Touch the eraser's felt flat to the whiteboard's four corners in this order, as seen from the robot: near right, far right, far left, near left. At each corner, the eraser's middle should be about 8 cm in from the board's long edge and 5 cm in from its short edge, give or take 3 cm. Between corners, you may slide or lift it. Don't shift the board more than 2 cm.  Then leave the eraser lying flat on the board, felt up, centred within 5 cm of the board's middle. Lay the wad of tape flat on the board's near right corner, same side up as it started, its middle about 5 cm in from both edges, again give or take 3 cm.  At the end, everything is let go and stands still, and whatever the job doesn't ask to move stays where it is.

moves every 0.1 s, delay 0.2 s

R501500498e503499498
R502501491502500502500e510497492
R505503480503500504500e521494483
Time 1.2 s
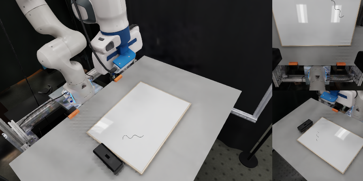C544 R480600379503600499435501424080e385528452

R507505468505500506500e533493473
R508508460506500507500e541494466
R506512453508501509500e545498460
R505518447508501510500e549503453
R503524443509500511500e551509449
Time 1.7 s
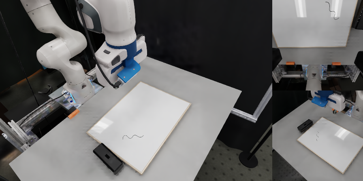C544 R482603366494600507434501425080e398527441

R499530442509500511500e550516447
R494534442510501511500e547523446
R490538443509501510500e543530446
R488540448509501510500e538535449
R486541454509500510500e533538453
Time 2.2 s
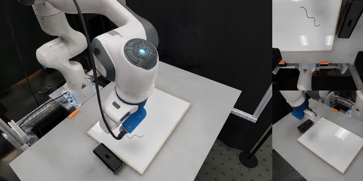C544 R481620337475594523433500426080e423534416

R484540461509500509500e527539458
R484536467507500508500e520537465
R486529476506500506500e514531474
R489520483504500504500e509523482
R494511490502500503500e505514490
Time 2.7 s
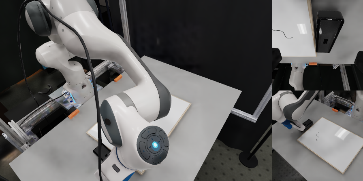C544 R473642317460584537432500426080e438552394

R498502496e501505496
R500497499
hold
hold
hold
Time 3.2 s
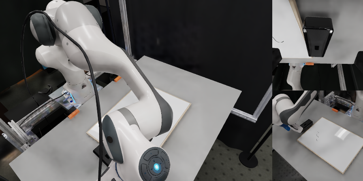C544 R471646314457582539432500426080e440558390

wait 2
R496510505
R491521510
R489528511
R491523509
R494515506
R495512505
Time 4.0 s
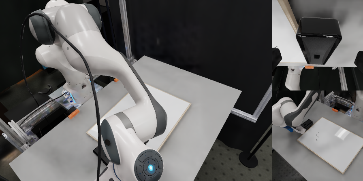C544 R468654317457581539432500426080e440557390

R495512504
R496511504
R497507502
R499502501500500499460
R500500500500500499460
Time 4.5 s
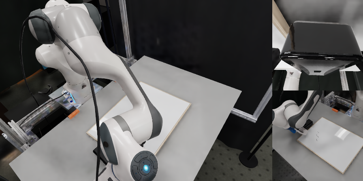C544 R465660319457581539432500426080e439557391

R500500500500500500460
R500501500500500500460
R500501500500500500460
R500501500500500500460
R500494500
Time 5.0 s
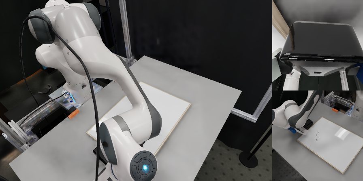C544 R465660319457582539432500426048e439556391

R500487500
R500488500
R500493500
hold
hold
hold
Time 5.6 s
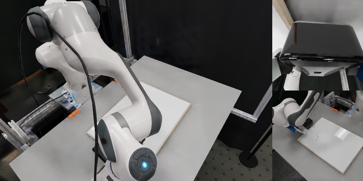C544 R465657320458582539432500426048e438555392

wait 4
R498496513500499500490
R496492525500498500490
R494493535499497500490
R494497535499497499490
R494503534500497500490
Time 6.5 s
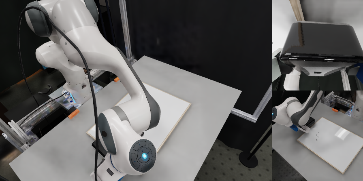C544 R464654326456581539434500425048e437551395

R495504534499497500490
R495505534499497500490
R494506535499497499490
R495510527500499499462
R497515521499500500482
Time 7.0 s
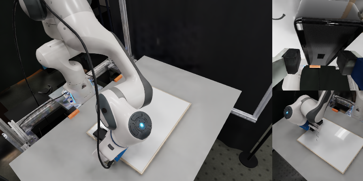C544 R461655343454581536439500421029e432542405

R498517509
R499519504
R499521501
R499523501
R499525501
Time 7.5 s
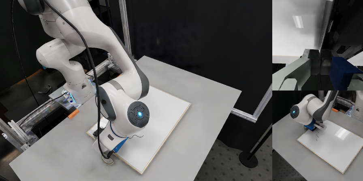C544 R460655350454582535439499421000e430539409

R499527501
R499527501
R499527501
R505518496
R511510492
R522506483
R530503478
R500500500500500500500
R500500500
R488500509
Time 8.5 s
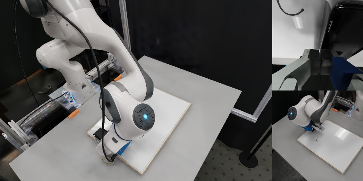C544 R465655346454582534439499420000e432540407

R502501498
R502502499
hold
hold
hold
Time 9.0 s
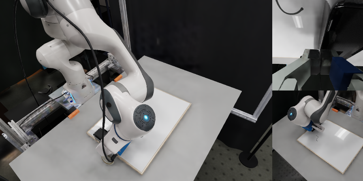C544 R464655347453581535439499420000e432540407

hold
R502490497499501499500
R503480493
R505479487500502499540
R506488484501502500540
R506497484501501500540
R504498490501500500540
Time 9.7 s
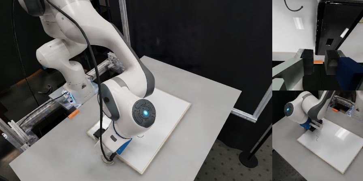C544 R465648343455582535438499422021e431539408

R503497493501501500535
R503499492501501500520
R503500490500501500506
R504500492
R503499494
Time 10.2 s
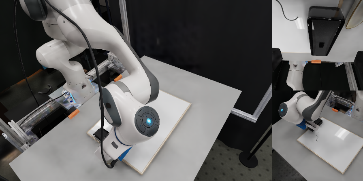C544 R467647338455582536437499422079e433542405

R503500493501501499500
R503501492
R501500495
hold
hold
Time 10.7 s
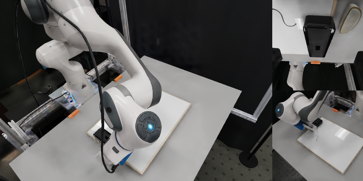C544 R468647335456582537436500423079e434544403

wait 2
R497511504
R492522507
R490529508
R491525506499499500500
R495516504
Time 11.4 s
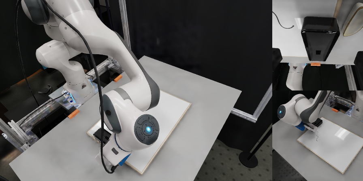C544 R466652337456582537436501423079e435544402

R495513504
R496511503
R496511502
R498507500
R499503499500500500460
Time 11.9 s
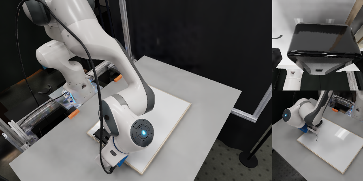C544 R464660339456582537437501423079e435545402

R499501499500500500460
R499501499500500500460
R500501499500500500460
R500501499500500500460
R500501499500500500460
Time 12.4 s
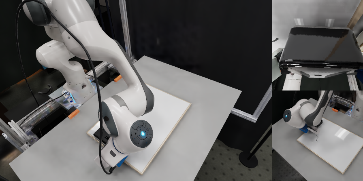C544 R463661339456582537437500423049e435545402

R500493499
R500486500
R500487500
R499493501
hold
hold
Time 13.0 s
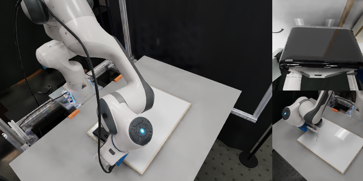C544 R463657339456582537437501423049e434544403

hold
hold
R498494508500499500490
R497489517500498501490
R495494525
R495502526499498500490
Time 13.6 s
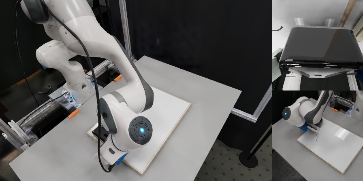C544 R463656341456582536437501422049e434543403

R495513518
R497514510
R500510503
R501508501
R501506500
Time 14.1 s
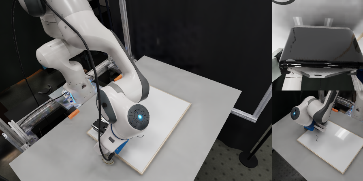C544 R461659350455582535439500421049e431540408

R500506500
R500506500
R500506501
R500505501
R500505501
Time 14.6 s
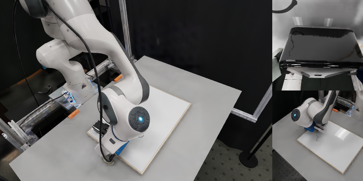C544 R461661350454582535439500420049e432541407

R506497496
R512488491
R522485484
R526487481
R528496480
R527498479
R528498479
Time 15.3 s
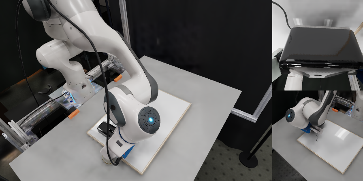C544 R469656343455582534439500420049e435543405

R528499479
R528503479
R527505479
R523507483
R518510487
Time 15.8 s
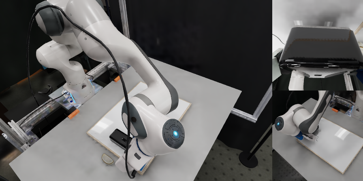C544 R483656332455582534439499420049e443553398

R508510494
R502507498
R500504501
R501505501
R501506501
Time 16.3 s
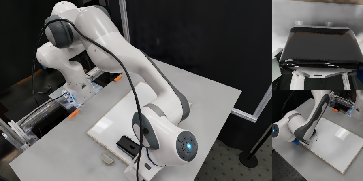C544 R489660328454582535439500421049e448561393

R501506501
R501505501
R501505501
R507498508
R513491516
R520488525
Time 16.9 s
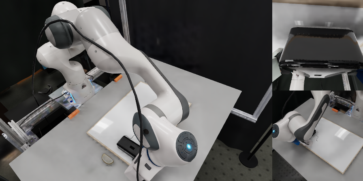C544 R489661328454582535439500420049e448561394

R520489528
R520495528
R520498528
R522496528
R521496529
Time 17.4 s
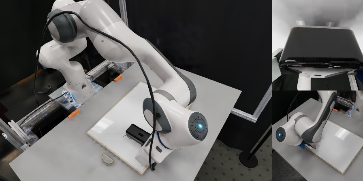C544 R499657340454582535439500420049e449558399

R521498529
R521499528
R521499528
R521499528
R521499528
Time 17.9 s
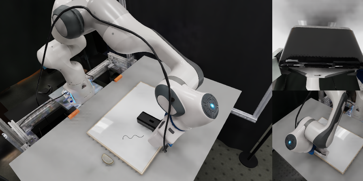C544 R510656355454582534439500420049e452556404

R521500528
R522500528
R522501528
R522502527
R522503527
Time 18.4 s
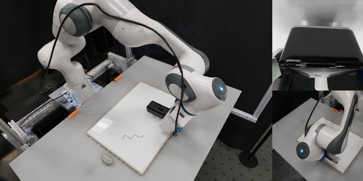C544 R521656370455582534439500420049e455557408

R520503525
R517503521
R513503517
R507501508
R506503507
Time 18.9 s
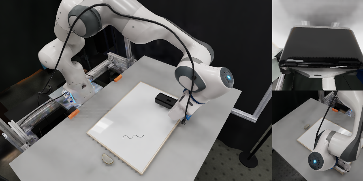C544 R531657383455582534439500420049e459559411

R507504507
R508505510
R506504508
R504502504
R502504501
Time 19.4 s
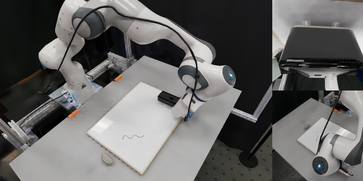C544 R534659387454582534439500420049e461561412

R501506501
R501508501
R501508501
R501505501
R501503501
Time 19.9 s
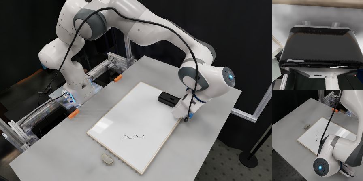C544 R534661387454582534439500421049e461561412

R501503501
R501503501
R501503501
R501503501
R501503501
R501503501
R501503501
R501503501
R501503501
R501503501
R501503501
R501503501
R494495506
R488487511
R478484518
R475486521
R472494522
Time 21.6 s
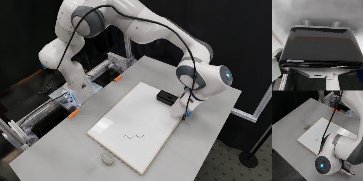C544 R531659390454582535439500421049e459558414

R472497522
R472497521
R472498522
R472502522
R472504522
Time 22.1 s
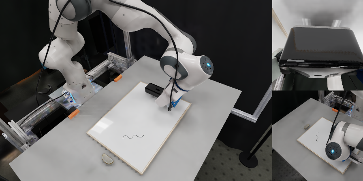C544 R518656400454582535439500421049e450546419

R478506517
R483509513
R492508506
R497506502
R501503500
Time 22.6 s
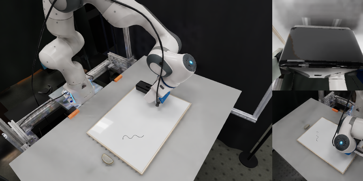C544 R506660409454582535439500421049e443540423

R501504500
R500505500
R500506500
R500506500
R500506500
R500496500498496497490
R500486499495493493490
R499479497492489489490
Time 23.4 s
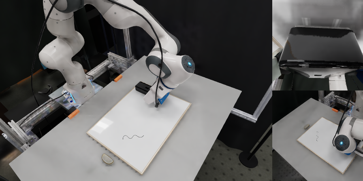C544 R506661409455582534440500420049e443540424

R496477497492487488490
R496484494492487488490
R496488493493487488490
R495488492494487487490
R495487491495487486490
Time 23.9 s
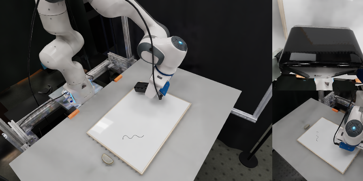C544 R507653407467593515458500409049e432533430

R494488489495487486490
R495490488496488486490
R495490488496488486490
R495490488497487486490
R494490488498487486490
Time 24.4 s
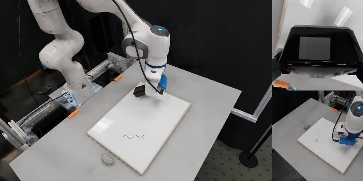C544 R506647402490600502481500402049e419528434

R494491488500487485490
R494492488500487485490
R495492488501487485490
R496492489502487485490
R496492489503487485490
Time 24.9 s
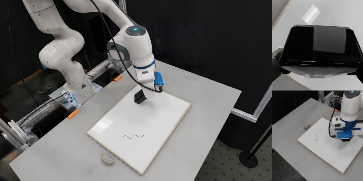C544 R504642395517599500505499400049e409527437

R496493489503487485490
R496494490503487485490
R497495491504487485490
R497496491505487485490
R499496492507487486490
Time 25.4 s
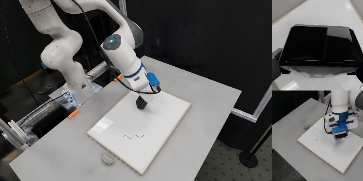C544 R502639388540591511528499404049e405526435

R498497491507487486490
R499499493507486486490
R500499494507486486490
R500500495508487487490
R500500495509487488490
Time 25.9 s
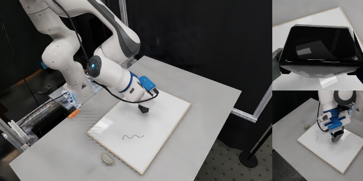C544 R500638384556576532550500414049e406527431

R500502497509487488490
R501502498509488489490
R502503500505493494490
R501503500502498498490
R501502501
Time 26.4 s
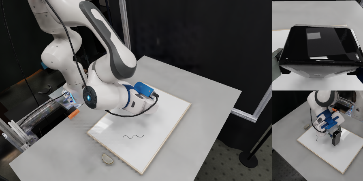C544 R500639383559559555568500427049e415529426

R501502501
hold
hold
hold
hold
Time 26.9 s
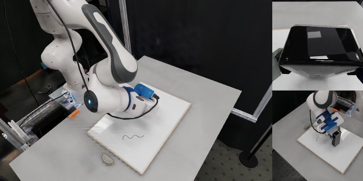C544 R500640383560558556568500427049e418530425

R500500501500500499514
R500501501500500500514
R500501501500500500512
hold
hold
hold
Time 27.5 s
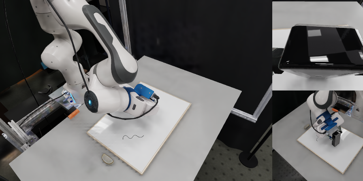C544 R501641383560557556568500427061e418530425

hold
R499498500494500506519
R499498500489500512519
R501496503486500515510
R500497502487500515500
R498500500487500515500
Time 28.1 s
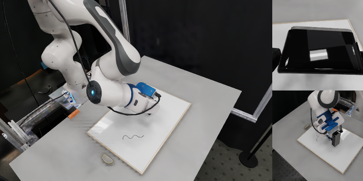C544 R501640383553569549568499427079e415529427

R499498500487500515500
R499499501487500515500
R498499501487500515500
R498499500487500515500
R498499499487500515500
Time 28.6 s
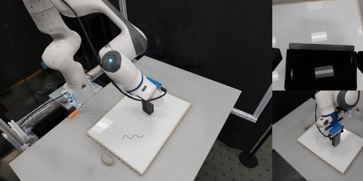C544 R501640383533590530568499427079e410527430

R498500499486500515500
R499500498486500515500
R499500499486501516500
R499501498487501516500
R499501497486500516500
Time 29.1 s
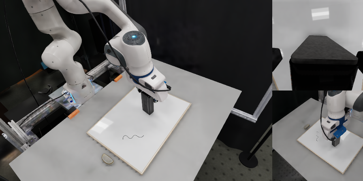C544 R500639383508599506569499427079e410527432

R499502497486500515500
R499502498486501515500
R500502498486501515500
R501501498486500515500
R501501498486500515500
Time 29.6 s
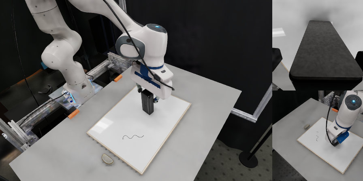C544 R500640383481597482568500427079e417528433

R500502498487500515500
R500502498487500514500
R501501498492501508500
R501499498497500503500
R499498497
